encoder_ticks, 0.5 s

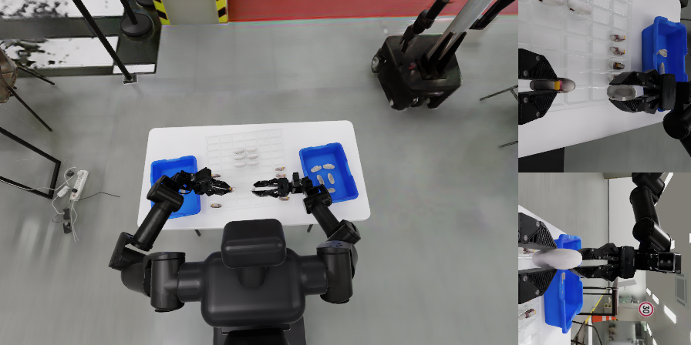R joints -22 -25 40 -59 -35 -31 73, 383 -16 163, -2 100 1, 100 2 0, 22. L joints -15 44 -24 -109 5 27 -71, 389 114 164, 2 -74 -68, -100 -3 1, 12. Camera 6 -22 1328, 37 -2 -93, -5 -100 0
1794,1760,2501,1380,1646,1697,2884,22,1881,2554,1774,803,2100,2357,1245,12

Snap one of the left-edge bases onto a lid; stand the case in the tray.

1794,1760,2501,1380,1646,1697,2884,0,1937,2449,1826,981,2215,2092,1229,0
